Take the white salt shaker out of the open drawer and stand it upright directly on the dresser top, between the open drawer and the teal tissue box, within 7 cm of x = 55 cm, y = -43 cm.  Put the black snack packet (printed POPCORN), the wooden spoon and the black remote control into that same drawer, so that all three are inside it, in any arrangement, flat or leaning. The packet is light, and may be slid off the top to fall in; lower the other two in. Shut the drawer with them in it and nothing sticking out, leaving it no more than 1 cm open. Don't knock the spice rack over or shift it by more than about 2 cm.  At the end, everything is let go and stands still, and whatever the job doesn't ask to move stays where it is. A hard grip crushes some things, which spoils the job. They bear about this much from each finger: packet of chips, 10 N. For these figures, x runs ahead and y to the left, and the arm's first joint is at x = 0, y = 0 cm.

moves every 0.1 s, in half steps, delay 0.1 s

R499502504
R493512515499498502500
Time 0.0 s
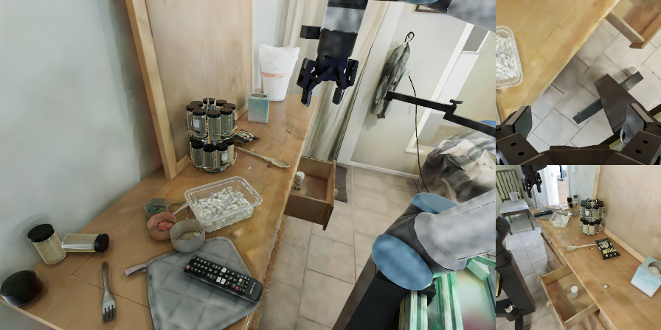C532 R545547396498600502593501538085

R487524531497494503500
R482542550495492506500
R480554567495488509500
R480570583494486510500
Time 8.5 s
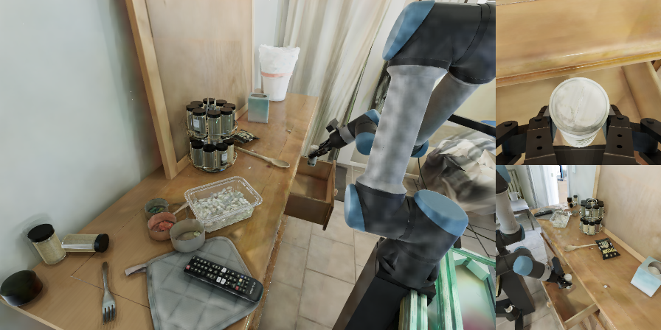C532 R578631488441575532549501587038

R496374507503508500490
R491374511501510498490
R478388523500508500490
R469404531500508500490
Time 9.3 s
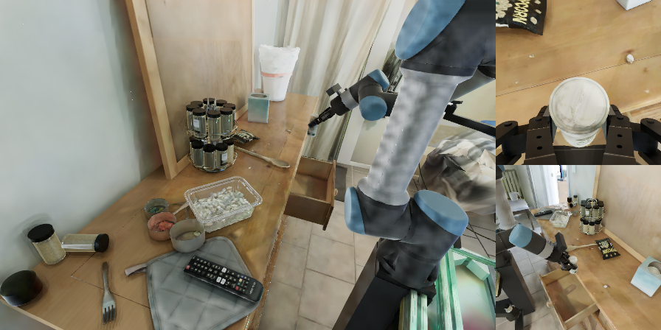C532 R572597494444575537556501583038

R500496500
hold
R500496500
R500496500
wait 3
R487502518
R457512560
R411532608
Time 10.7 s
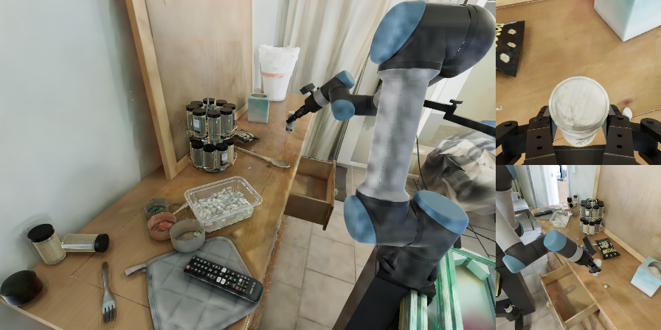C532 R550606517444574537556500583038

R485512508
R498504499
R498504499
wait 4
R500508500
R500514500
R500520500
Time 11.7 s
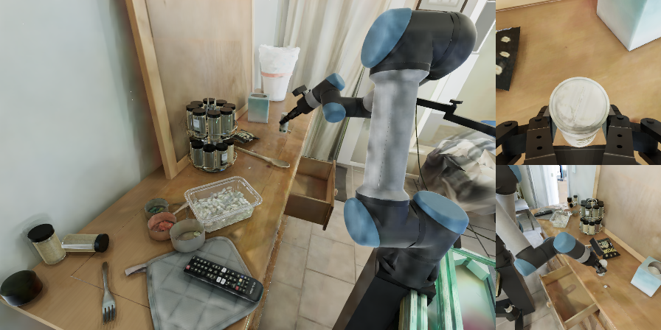C532 R546609520444574537555500584038

R500520497
R500520497
R500520500
R500514500500500500531
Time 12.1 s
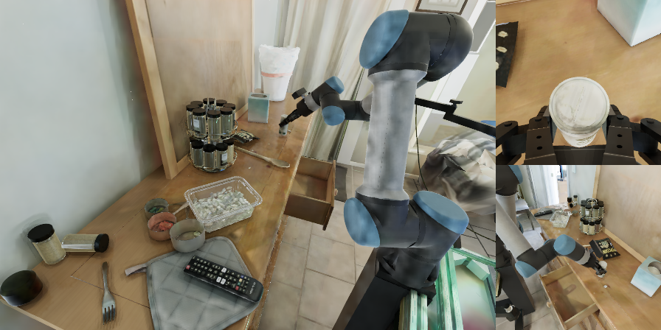C532 R546612520444574537555500584038

R500508500500500500531
R500502497500500500531
R500502500500500500523
R500502500500500500511
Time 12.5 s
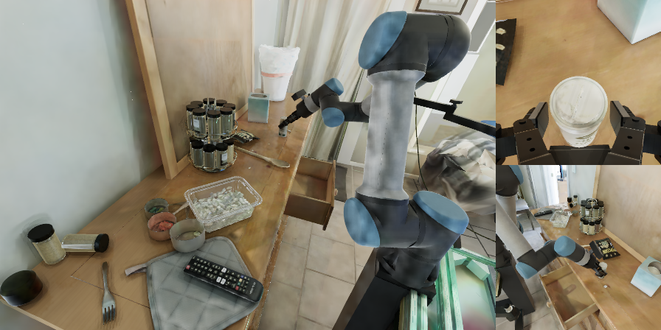C532 R546613520444574537555500584068

R500500500
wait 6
R503488497
R505476497
R512444492
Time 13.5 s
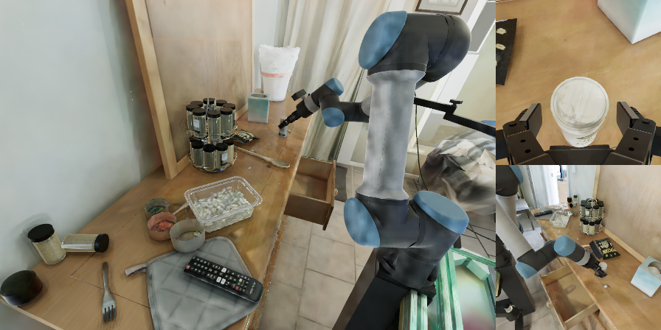C532 R546611520444574537555500584068

R516420490
R506400471495500493495
R492398454492500488495
R476410438487500481490
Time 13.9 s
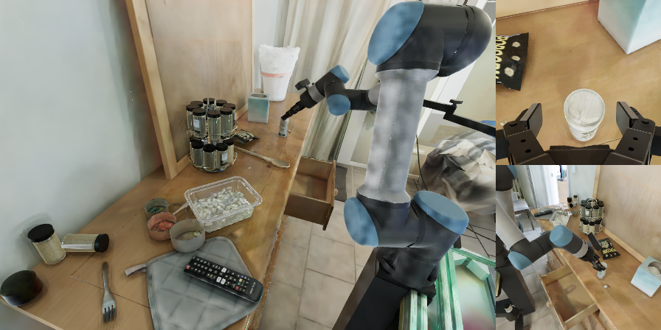C532 R547599516446576535555501584065

R470424436488500480494
R476448451490500484493
R483462467495500490500
R493482489
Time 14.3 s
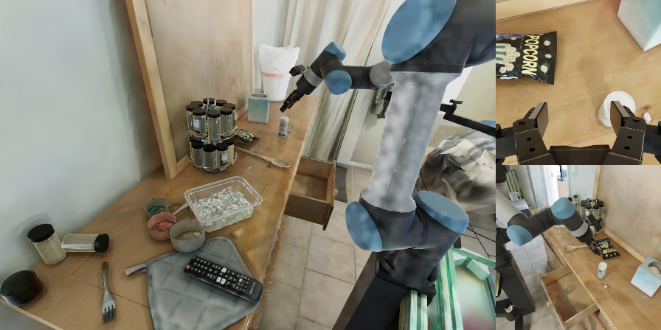C532 R543586505455585529555501583055

R495490496
R500494503
R500496503
R500496503
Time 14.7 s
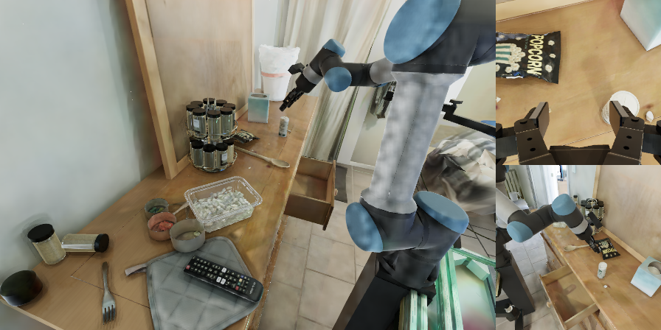C532 R542585505455585529555501583055

hold
hold
R484514484494500495500
R447552442480500483500
R402598383464500465500
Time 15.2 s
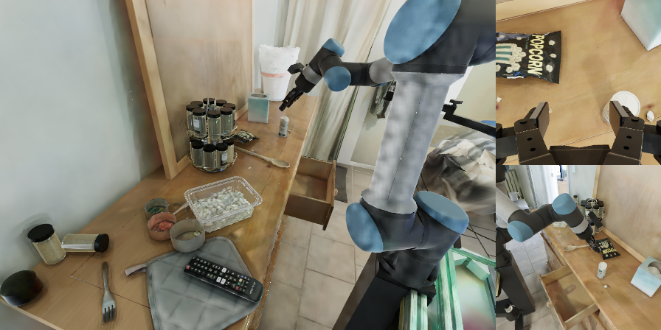C532 R539588501458587525555502583055

R382624335457500448500
R392622315461498438500
R422598329472498443500
R454562380485496459500
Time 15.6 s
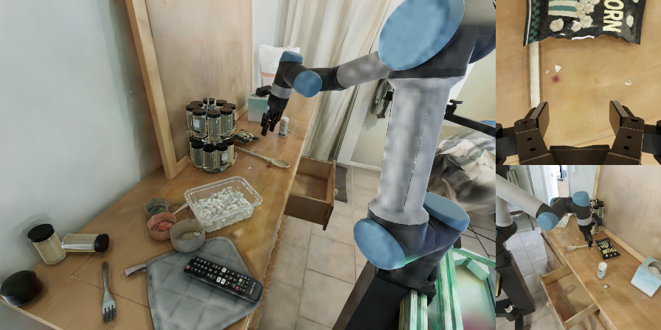C532 R520609471491600503556503583055

R481528445494498479500
R496510486497498495500
R500504500
R501504498
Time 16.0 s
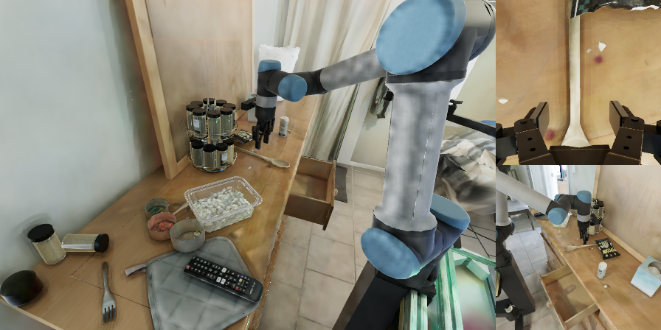C532 R518611464500600500555500584055

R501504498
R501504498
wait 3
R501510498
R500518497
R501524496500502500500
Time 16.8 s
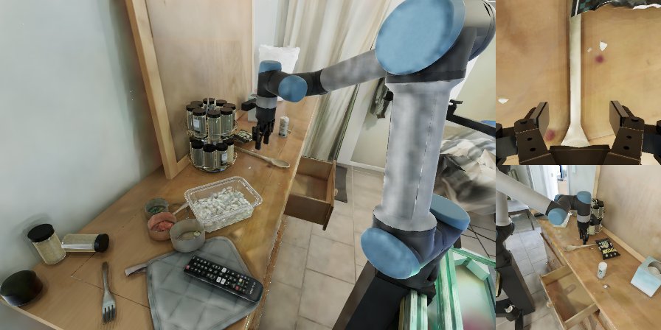C532 R518613463500600500555500584055

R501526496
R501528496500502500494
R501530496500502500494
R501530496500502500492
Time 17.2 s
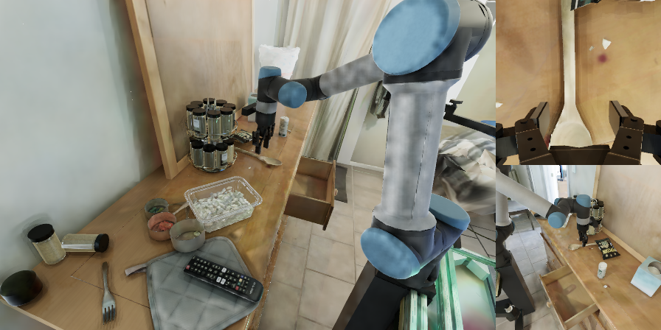C532 R518618463500600500556500583050

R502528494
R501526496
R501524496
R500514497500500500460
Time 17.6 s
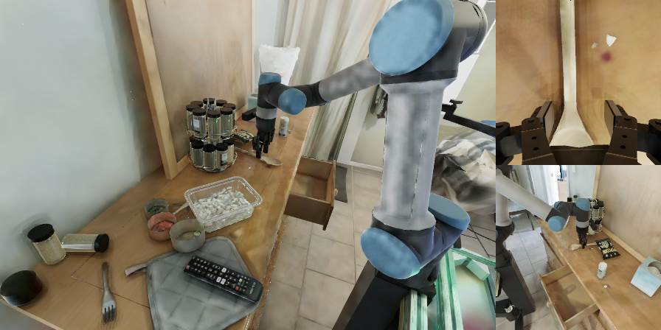C532 R518622462500600500556500583047

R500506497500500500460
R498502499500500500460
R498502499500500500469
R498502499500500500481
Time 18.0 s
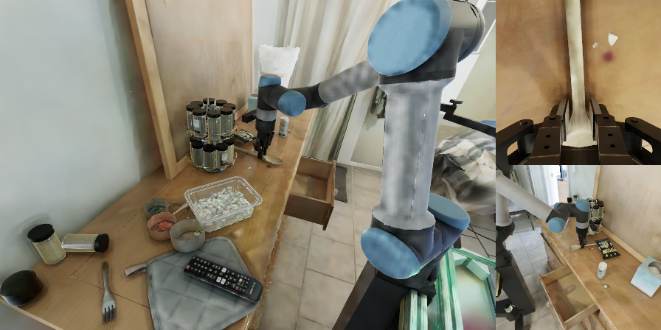C532 R518623462500600500556500583020

R500502497500500500481
R500502497500500500481
hold
hold
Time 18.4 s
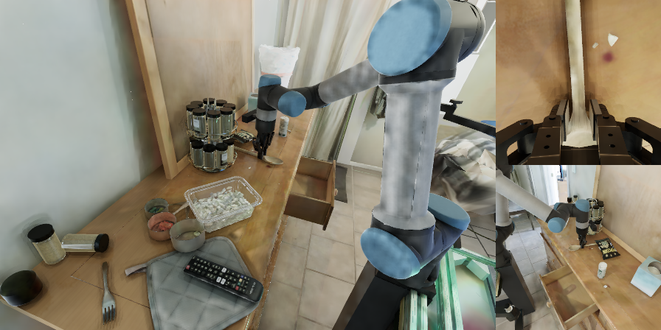C532 R518623462500600500556500583020

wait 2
R501498490
R500494482
R502490473
R500486472
R500470472
R501454474
